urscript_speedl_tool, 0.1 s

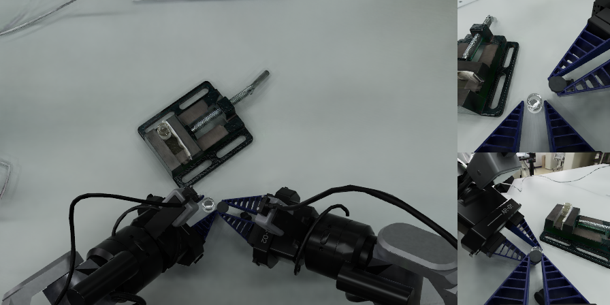R -6 959 170, -87 34 36, 39 1 92, 18. L -37 1000 181, 61 56 56, 68 0 -73, 31. Camera 1012, 0 96 26, 100 0 0

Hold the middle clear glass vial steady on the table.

speedl(in_tool([0.000, 0.000, 0.000, 0.00, 0.00, 0.00]), a=5) # right
rq_move(230) # right
speedl(in_tool([0.001, -0.005, -0.001, 0.00, 0.00, 0.00]), a=5) # left
rq_move(192) # left
